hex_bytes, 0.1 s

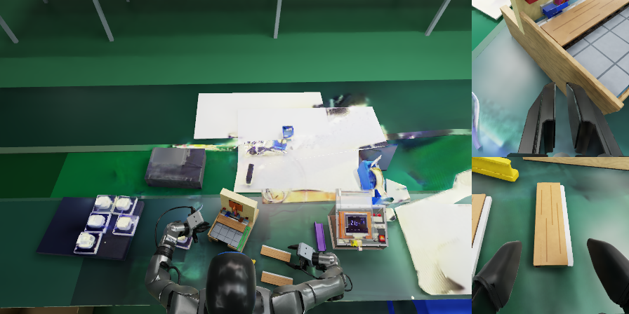R 205 1149 308, -83 49 25, 29 0 96, 61. L -128 1107 420, 74 57 35, 43 -1 -90, 10. Camera 1178, -1 82 57, 100 1 0

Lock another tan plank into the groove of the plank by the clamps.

7F38008258008008003DA800800800800800800E38
